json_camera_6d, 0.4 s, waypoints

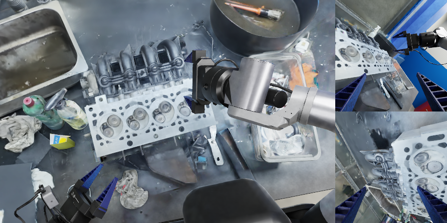R 57 -94 810, -31 -21 93, 1 97 23, 102. L -163 165 745, 55 -81 18, 55 18 -82, 102. Camera 1034, 0 -30 -95
{"right": {"position": [0.057, -0.094, 0.810], "rotation": [0.950, -0.076, 0.303, 0.006, 0.974, 0.226], "gripper": 0.102}, "left": {"position": [-0.163, 0.165, 0.745], "rotation": [-0.631, -0.550, -0.547, 0.547, 0.184, -0.817], "gripper": 0.102}}

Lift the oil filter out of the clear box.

{"right": {"position": [0.266, -0.062, 0.910], "rotation": [0.998, -0.055, -0.043, 0.053, 0.997, -0.050], "gripper": 0.103}, "left": {"position": [-0.163, 0.165, 0.745], "rotation": [-0.632, -0.549, -0.547, 0.548, 0.184, -0.816], "gripper": 0.103}}
